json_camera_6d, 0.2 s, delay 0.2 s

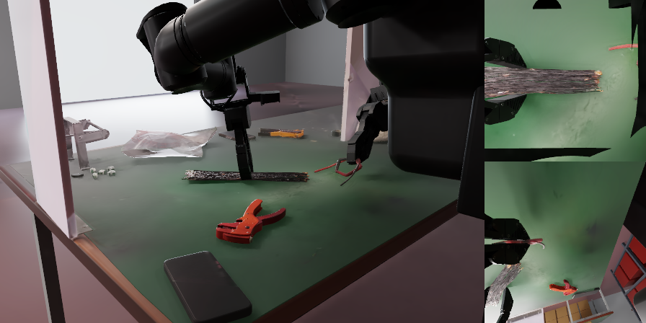R 289 -6 1050, -49 78 -39, -66 -62 -43, 4. L 13 30 1047, 16 95 26, -10 28 -95, 47. Camera 340, -1 -96 -28
{"right": {"position": [0.289, -0.006, 1.050], "rotation": [0.577, -0.045, -0.815, -0.655, -0.621, -0.430], "gripper": 0.004}, "left": {"position": [0.013, 0.030, 1.047], "rotation": [0.983, -0.124, -0.135, -0.096, 0.281, -0.955], "gripper": 0.047}}

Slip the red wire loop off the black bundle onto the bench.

{"right": {"position": [0.292, -0.006, 1.067], "rotation": [0.653, -0.019, -0.757, -0.570, -0.670, -0.475], "gripper": 0.000}, "left": {"position": [0.013, 0.030, 1.047], "rotation": [0.984, -0.120, -0.135, -0.097, 0.283, -0.954], "gripper": 0.041}}
